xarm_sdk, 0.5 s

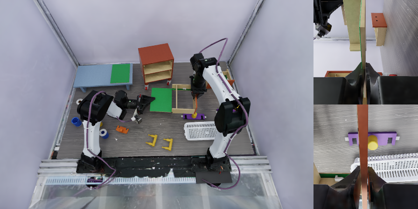R 332 -232 169, 17 -2 -99, -7 -100 1, 8. L 347 2 114, -7 -100 -1, -1 1 -100, 4. Camera -164 -24 929, 51 0 -86, -1 -100 -1
right.set_servo_cartesian([331.8, -232.2, 168.5, 179.4, -9.8, -3.8])
right.set_gripper_position(75)
left.set_servo_cartesian([347.1, 1.5, 113.6, -90.4, -0.7, 176.2])
left.set_gripper_position(36)

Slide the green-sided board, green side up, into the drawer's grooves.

right.set_servo_cartesian([331.8, -231.2, 168.5, 179.7, -9.8, -3.9])
right.set_gripper_position(0)
left.set_servo_cartesian([347.9, -9.9, 117.0, -90.0, 0.6, 175.7])
left.set_gripper_position(0)
